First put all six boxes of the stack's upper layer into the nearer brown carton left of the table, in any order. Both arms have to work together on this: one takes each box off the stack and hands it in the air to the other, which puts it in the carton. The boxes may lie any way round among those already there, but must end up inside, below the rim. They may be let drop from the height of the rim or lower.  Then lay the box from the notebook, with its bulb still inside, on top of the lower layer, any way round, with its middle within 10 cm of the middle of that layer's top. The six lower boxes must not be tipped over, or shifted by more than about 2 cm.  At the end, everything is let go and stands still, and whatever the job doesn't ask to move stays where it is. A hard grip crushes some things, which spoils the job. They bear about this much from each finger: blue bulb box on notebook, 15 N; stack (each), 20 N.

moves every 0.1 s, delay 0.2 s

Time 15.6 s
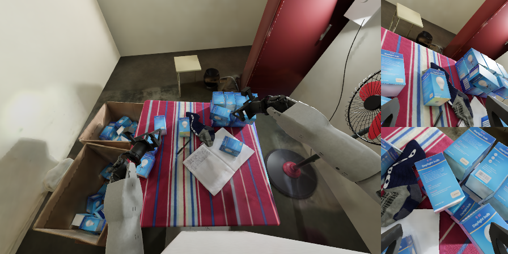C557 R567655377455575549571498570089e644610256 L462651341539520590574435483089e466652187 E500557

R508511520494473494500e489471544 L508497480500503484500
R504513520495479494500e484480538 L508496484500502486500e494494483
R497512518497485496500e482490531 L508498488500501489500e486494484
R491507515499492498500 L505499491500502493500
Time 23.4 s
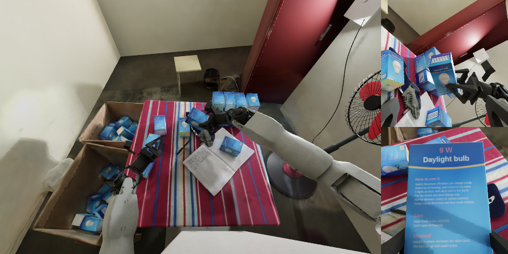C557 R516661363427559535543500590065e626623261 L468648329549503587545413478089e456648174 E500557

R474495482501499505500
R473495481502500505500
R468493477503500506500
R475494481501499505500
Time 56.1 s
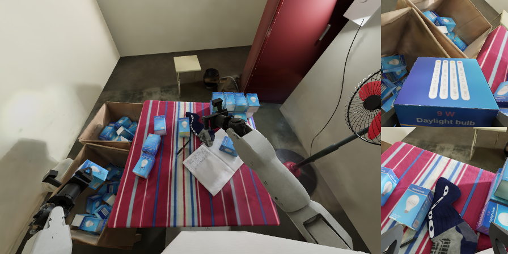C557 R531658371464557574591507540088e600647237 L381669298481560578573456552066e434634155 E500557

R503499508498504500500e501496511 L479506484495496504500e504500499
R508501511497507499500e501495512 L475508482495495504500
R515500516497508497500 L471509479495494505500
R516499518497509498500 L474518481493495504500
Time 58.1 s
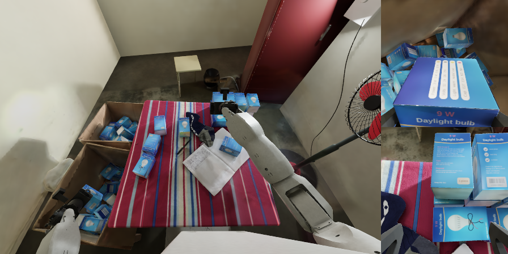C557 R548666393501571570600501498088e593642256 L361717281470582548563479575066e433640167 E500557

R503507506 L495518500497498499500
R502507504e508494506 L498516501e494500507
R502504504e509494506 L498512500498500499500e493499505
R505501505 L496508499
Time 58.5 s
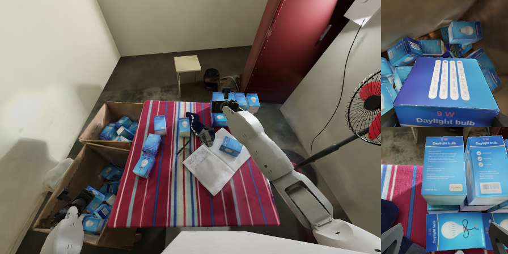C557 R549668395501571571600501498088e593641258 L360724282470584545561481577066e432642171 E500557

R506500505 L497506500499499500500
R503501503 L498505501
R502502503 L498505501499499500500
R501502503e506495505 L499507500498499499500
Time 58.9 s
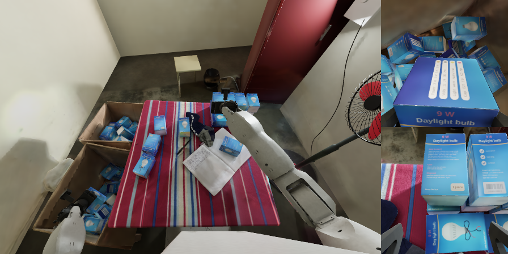C557 R549670396501571570600501497088e595639260 L359727281471585544561481577066e431642172 E500557

R502502503e507494506 L499507500
R503500503 L498503501
R505498502
R503498501 L499498500
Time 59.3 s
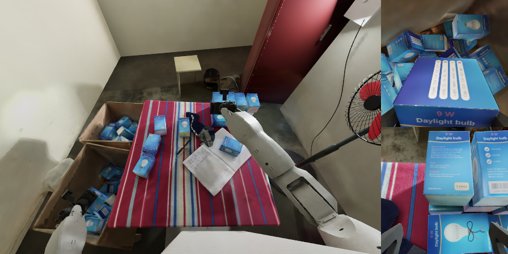C557 R549671396501571571600501498088e596639261 L359730281471586542560482578066e431643174 E500557

R502498501 L499498500
R502499501
hold
R501498501
hold
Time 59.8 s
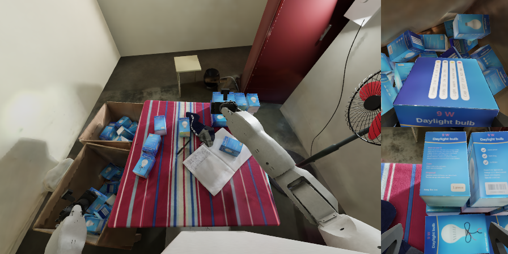C557 R549671396501571571600500498088e596638261 L359730281471586542560482578066e430643174 E500557

hold
hold
R499506503500501500500 L500500500500500500525
R499513506 L500499500500500500525
R498525509499502500500 L500499500500500500515
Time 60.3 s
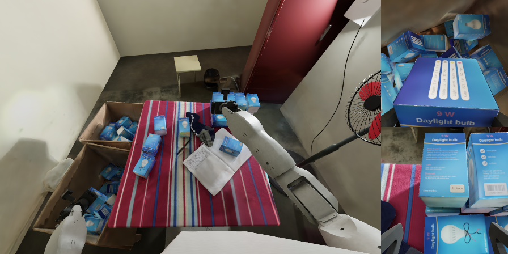C557 R550671397502570571600501497088e596638261 L359730281471586542560482578075e430643174 E500557

R495529510
R494522507
R496512510
R498507514
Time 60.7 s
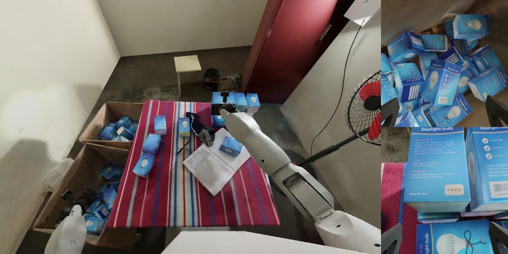C557 R550682400503572570600501495088e593637264 L359730281471586542560482578089e430643174 E500557

R500502514
R498499512
R498499511
R497499510
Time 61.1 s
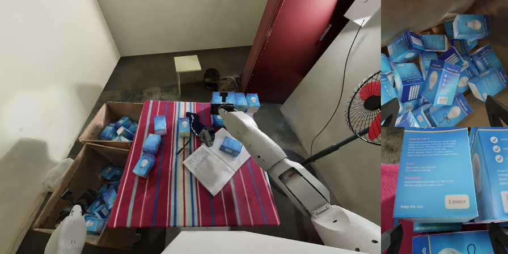C557 R551683405503571570600501494088e591636267 L359730281471586542560482578089e430643174 E500557

R497498509
R497498508
R498499507
R498499507
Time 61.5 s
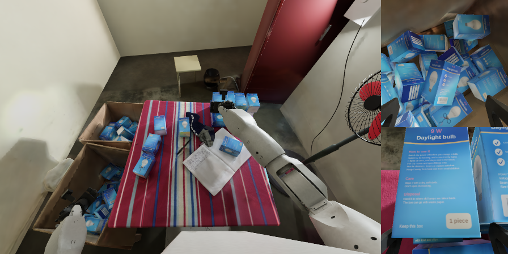C557 R551683409503571570600501494088e590634270 L359730281471586542560482578089e430643174 E500557

R498499506
R497499504500500500495 Le495497498
R497499501500499500495 Le495497498
R497499500500499500495
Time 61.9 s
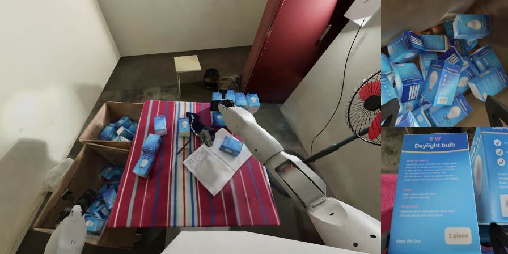C557 R552683411504571570600501494087e589633272 L359730282471586542560482578089e430643174 E500557

R498500500500500500495
R498500499500500500495
R498499500500500500495
R498499500500500500495
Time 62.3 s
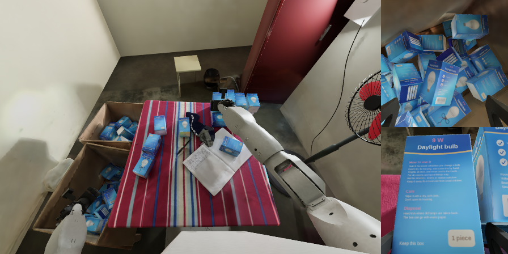C557 R551683411503571570600501495078e588633272 L360730283471586542560482578089e429642174 E500557

R499499500500500500495
R500499500500500500495
R500499500500500500495
R500499500500500500495
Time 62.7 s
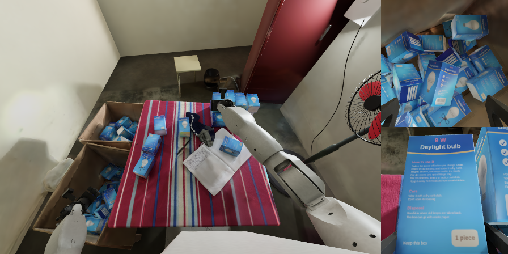C557 R550683411503571570600501495071e588633272 L359730283471586542560482578089e429642174 E500557

R500499500500500500495
R500500499
hold
hold
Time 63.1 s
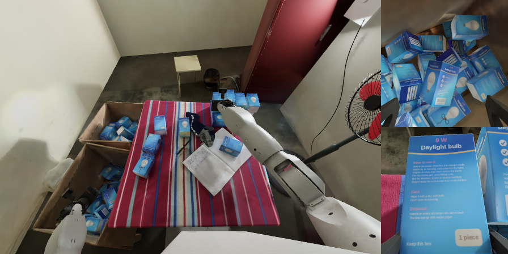C557 R550683411503571570600501495066e588633272 L359730283471586543560482578089e429642174 E500557

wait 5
R500496500500500500495 L501491501501501501500
R500494500500500500508 L502484501503501502500
R499488500 L503472501505502503500
R498484498 L502466498506502504500
R499483498 L503466498506503504500
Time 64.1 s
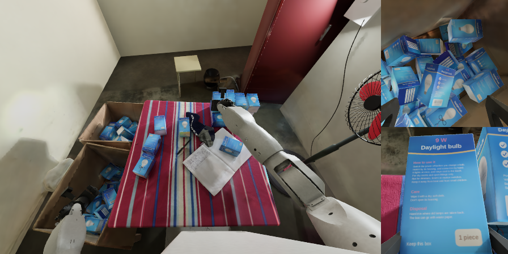C557 R550682411503571570600501495066e588633272 L359723284470583546562480576089e429641171 E500557

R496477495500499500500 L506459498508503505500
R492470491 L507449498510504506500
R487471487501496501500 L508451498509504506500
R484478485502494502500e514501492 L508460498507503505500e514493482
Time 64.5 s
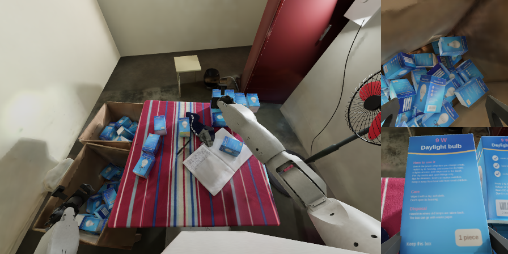C557 R548673409503571570600500496066e590633271 L360705286467574558567475570089e430638163 E500557

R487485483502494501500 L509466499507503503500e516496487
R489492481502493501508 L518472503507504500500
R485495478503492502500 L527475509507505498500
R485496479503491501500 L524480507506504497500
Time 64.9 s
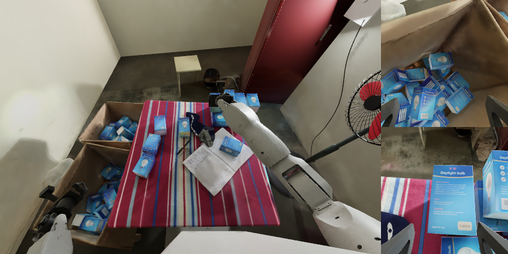C557 R542665404495568573600503504064e594634268 L364691287467566567571471564089e434635157 E500557

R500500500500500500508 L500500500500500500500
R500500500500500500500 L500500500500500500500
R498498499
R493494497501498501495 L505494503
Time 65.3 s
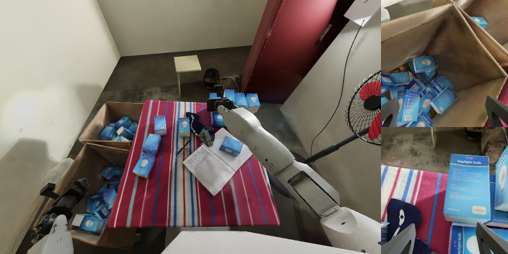C557 R540666400492568573600503508061e597636265 L367688287469565570572468562089e436634155 E500557

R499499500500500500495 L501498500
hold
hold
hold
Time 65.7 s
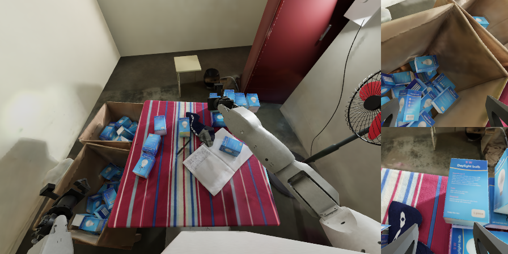C557 R538664399489567574599504510056e597635265 L369686289470563571573467560089e436634155 E500557

hold
R500499499500500500533
R500499499500500500534
R500499500500500500521
hold
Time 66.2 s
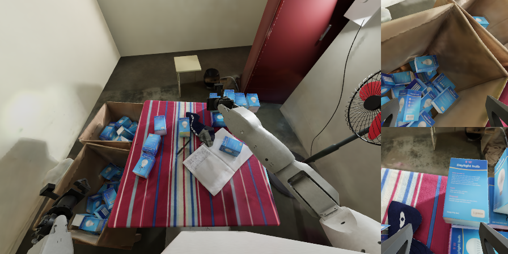C557 R538664399489567574599504510085e597635265 L369686289470563571573467560089e436634155 E500557

hold
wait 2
R504503501499502499500
R508507501498505499500
R512515505496508498500
